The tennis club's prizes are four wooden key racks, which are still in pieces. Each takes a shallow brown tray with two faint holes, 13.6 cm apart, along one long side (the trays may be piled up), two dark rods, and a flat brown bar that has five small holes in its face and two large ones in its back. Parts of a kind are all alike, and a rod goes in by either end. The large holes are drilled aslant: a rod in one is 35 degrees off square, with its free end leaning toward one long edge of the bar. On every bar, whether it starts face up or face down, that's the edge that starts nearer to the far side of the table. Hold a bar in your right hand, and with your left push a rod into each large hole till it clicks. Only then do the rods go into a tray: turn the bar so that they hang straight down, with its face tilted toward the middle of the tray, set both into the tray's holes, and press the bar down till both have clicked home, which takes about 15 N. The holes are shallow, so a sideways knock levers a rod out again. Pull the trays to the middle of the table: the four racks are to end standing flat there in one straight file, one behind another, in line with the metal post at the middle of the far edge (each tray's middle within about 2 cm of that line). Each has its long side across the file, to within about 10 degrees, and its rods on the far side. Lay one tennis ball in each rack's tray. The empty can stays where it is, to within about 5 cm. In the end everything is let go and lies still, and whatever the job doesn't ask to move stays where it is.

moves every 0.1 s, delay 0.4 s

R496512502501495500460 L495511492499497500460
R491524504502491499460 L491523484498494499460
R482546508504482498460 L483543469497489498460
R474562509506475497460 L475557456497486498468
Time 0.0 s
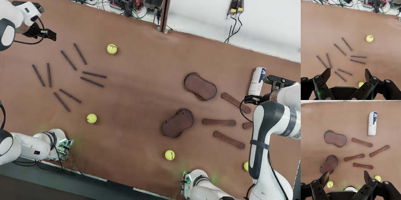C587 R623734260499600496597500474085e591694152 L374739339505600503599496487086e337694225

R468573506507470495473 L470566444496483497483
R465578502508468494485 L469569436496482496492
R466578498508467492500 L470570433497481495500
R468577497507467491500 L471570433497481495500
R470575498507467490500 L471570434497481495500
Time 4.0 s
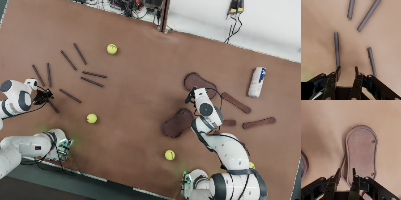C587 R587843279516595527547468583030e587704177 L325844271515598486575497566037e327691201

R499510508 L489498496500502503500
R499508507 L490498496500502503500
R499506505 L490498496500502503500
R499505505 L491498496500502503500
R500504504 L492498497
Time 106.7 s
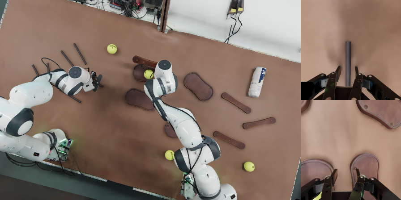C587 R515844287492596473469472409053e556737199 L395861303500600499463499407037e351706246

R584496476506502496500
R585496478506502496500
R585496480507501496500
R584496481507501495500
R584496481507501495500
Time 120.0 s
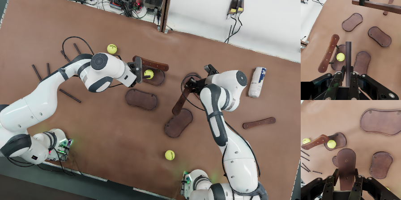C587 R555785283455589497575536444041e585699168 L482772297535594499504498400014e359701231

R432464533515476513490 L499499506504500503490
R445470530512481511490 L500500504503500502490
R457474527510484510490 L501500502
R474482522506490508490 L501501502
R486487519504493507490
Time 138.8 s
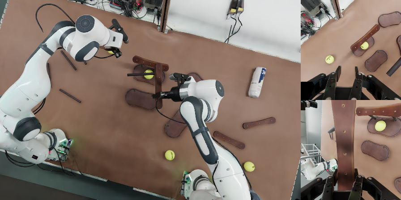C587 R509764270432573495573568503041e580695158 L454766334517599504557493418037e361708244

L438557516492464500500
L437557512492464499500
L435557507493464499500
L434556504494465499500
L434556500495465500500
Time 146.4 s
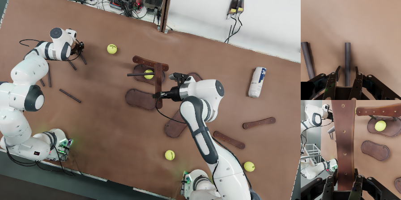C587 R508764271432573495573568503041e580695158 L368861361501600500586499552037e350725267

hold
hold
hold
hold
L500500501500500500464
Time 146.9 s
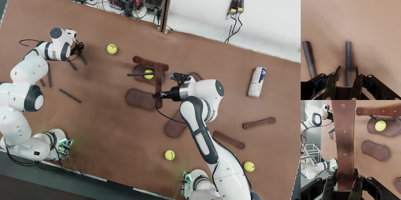C587 R508764271432573495573568503041e580695158 L368861360501600500586500552037e350724267

L500500501500500500464
L500500501500500500465
L500500501500500500481
L500500501500500500487
L500500501500500500487
L500500501500500500487
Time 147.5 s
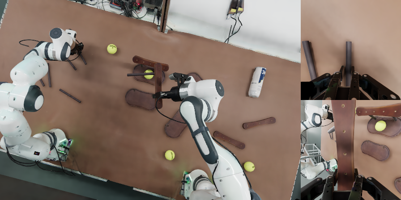C587 R508764271432573495573568503041e580695158 L368861360501600500586500552017e349724266

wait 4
L501488500
L502476499
L512454490500506499490
L521436480500511499490
L535430463501518498490
L543430450502523499490
L550440438503527500490
L552449431504529501490
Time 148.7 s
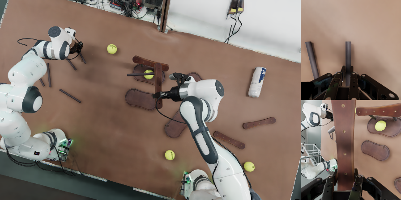C587 R508764271432573495573568503041e580695158 L370855361502600500587498550014e349720263

L551455430505529503490
L550458432506529503490
L549458435507529503490
L549458438507530503490
L548458440507531503490
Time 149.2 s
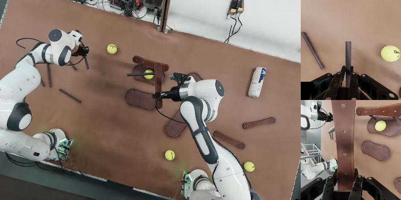C587 R508764271432573495573568503041e580695158 L391831344508600502597492522014e348705247

L549458441507532503490
L549459444507534502490
L550460446508535501490
L551461449508537499490
L552462450507538498490
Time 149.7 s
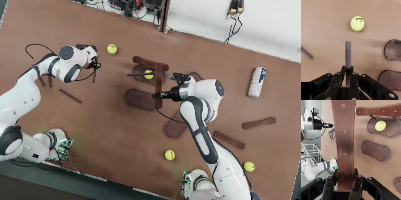C587 R508764271432573495573568503041e580695158 L412816322510599504599490487014e346697230

L554463450506539496490
L557463450506540495490
L559462451506540494490
L561461452507540494490
L562461454507538494490
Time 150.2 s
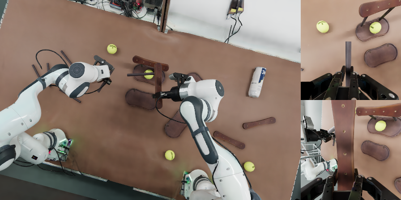C587 R508764271432573495573568503041e580695158 L436800299516599507579492439014e345693217

L562461456508536495490
L561463461507531496490
L561465466506526496490
L560470476505520497490
L560476485504515498490
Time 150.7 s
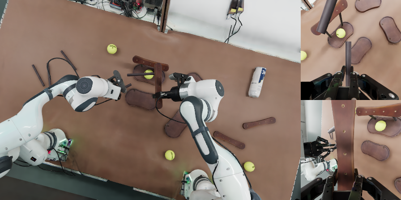C587 R508764271432573495573568503041e580695158 L456788282525597506541495409014e344692211

L552484495502509500490
L544490504502505501490
L531497509502502502490
L520500511
L513501509
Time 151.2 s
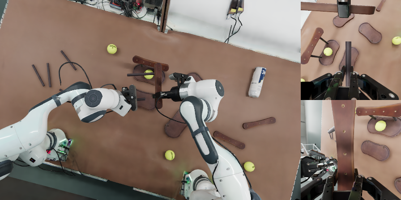C587 R508764271432573495573568503041e580695158 L477773265534594504507502400014e348693211

L509501508
L507500507
L507500506
L507500505
L506501504
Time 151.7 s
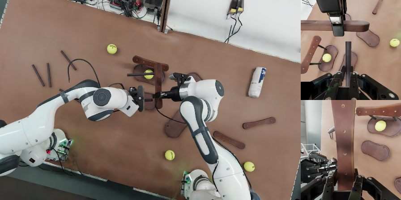C587 R508764271432573495573568503041e580695158 L485772265534594502503502400014e353695216

L503502503
L501501503
L499500502
L498499501
L497499499
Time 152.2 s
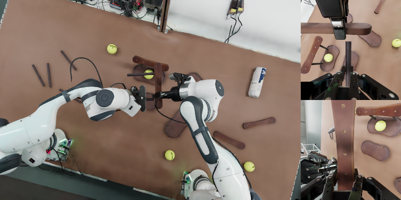C587 R508764271432573495573568503041e580695158 L486772267532594505504504400014e355695217

L498499499
L498499499
L497499499
L497499500
L497499500
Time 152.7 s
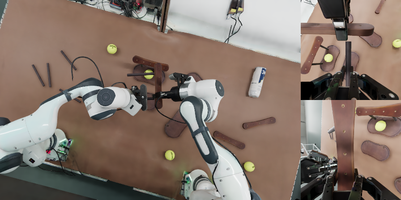C587 R508764271432573495573568503041e580695158 L487772267532595504504503400014e356696218

L497499499
L497499499
L497499499
L498500499
L498501499
L498502499
L498502499
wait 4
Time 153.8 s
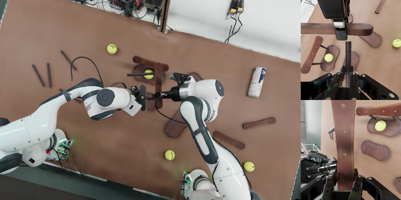C587 R508764271432573495573568503041e580695158 L486772267532595505504504400014e355695217

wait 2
L506496500499500501490
L510493500498500503490
L514492500498500503490
L519493501
L522496502
L523500502
L522501503
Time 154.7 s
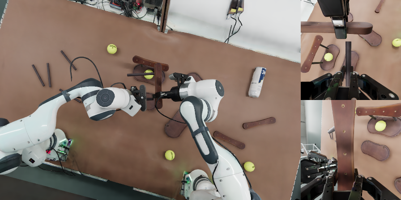C587 R508764271432573495573568503041e580695158 L486771267531595504504503400014e355695217

L520501503
L516499503
L513498502
L508495502
L506492502
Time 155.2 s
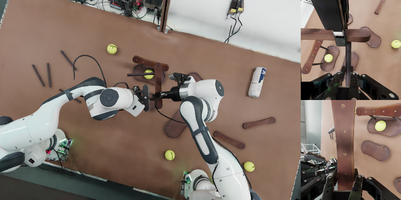C587 R508764271432573495573568503041e580695158 L489769266530595504504503400014e357696219

L505490502
L505489502
L507489502
L508490502
L512492502
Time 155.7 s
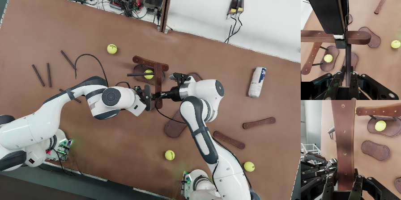C587 R508764271432573495573568503041e580695158 L490769267529595504504502400014e359697220

L515493502
L515494503
L516496503
L517498503
L517498503
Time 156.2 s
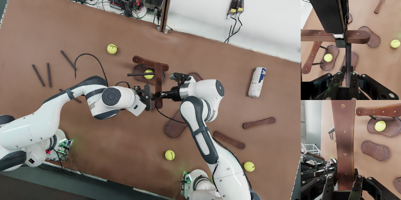C587 R509764271432573495573568503041e580695158 L490768266529596503504502400014e359697220

L517498502
L516497502
L516497502
L516497502
L516497502
L515496502
L513495502
L507497502
L503497502
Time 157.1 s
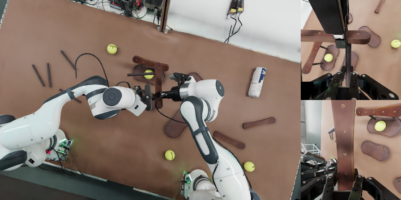C587 R509764271432573496573568503041e580695158 L490768267528596504504503400014e359698220

L501497501
R498500499 L500497500
R498500499 L500497500
R490500497500499501490 L509493499500500496490
R482501495499499502490 L516490498500500494490
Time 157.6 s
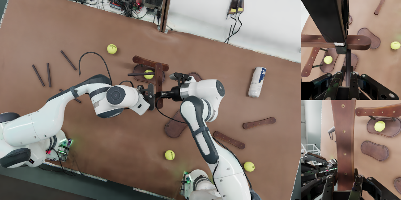C587 R509764271432573496573568503041e580695158 L494768267529596503504502400014e362699222

R482501495 L517490498500500494490
R483501496 L515490499500500494490
R483501496 L515490499500500494490
R483501496 L515490499500500494490
R483501496 L515490499500500494490
R483501496 L515490499500500494490
R483501496 L515490499500500494490
R489501497 L509493500500500496490
R494501498500500501490 L504496500500500498490
R497500499 L501497501
R497500499 L498498501500500499490
R498500499 L495499501
L492500501500500500490
R499500499 L490500501
L493499501
L496499501
L496498501
L496498501
L496498501
L496498501
L496499501
L496499501
L496498501
L496498501
L496498501
L497498501
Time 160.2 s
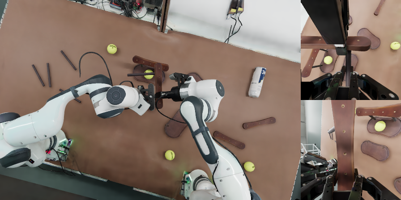C587 R509764271432573496573568503041e580695158 L494768267529596503504502400014e362699222

L497499501
L497499501
L498499501
L498500500
hold
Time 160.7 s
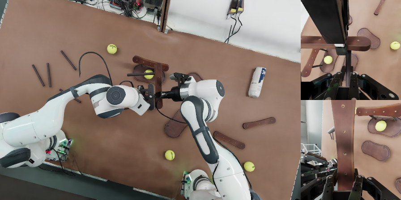C587 R509764271431572496572569503041e580695158 L494767267529596503504502400014e362699222

R501502499
R501502499
R501502499
R502501500
R502501500
R502501500
R498498501 L497502501500500501490
R494496501500500499490 L494503502
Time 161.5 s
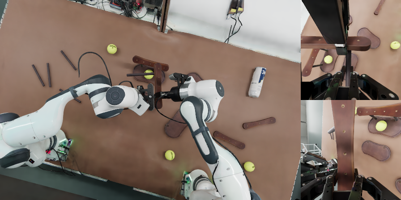C587 R508764270431572496572569503041e580695158 L493767267529596503504502400014e362699222

R493497504500500499514 L494502501
R492499506500500499506 L495503501
R492500511499500499506 L497503501
R493501518 L498503500
R495501527 L500505496
R497501535498499499500 L501504494
R498500542 L502504493
R501498547 L503503491
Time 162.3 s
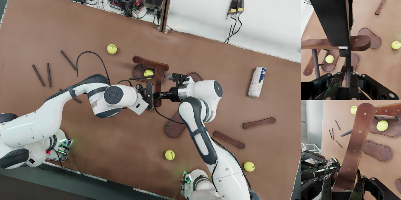C587 R507764270431572496572569504048e580695158 L492767268529596504504503400014e361698222

R502497547 L505503488
R503494544498500499500 L506503487
R503492535 L506504487
R503491529 L505504488
R503492524 L505504489
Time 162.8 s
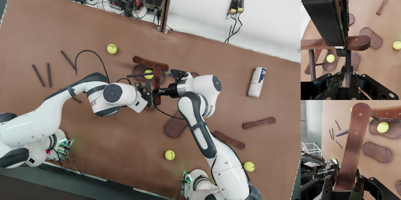C587 R506765276431572494572569504047e580698164 L491767270529596504505503400014e360698222

R503493520 L504504490
R504496518499500498460 L504504492
R505497517499501498460 L503504496
R505498517499501498460 L502503499
R503497517500501499463 L503502502
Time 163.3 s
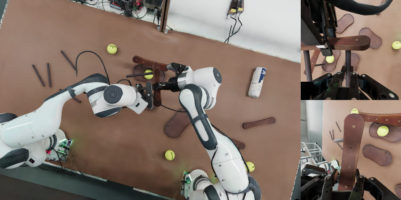C587 R506764282431572493572570504047e580701170 L492766269529596504504503400014e361698222

R502496517500501499463 L503502502
R502496517500501499463 L502501501
R502495517 L502501501
R501494516
R500492516
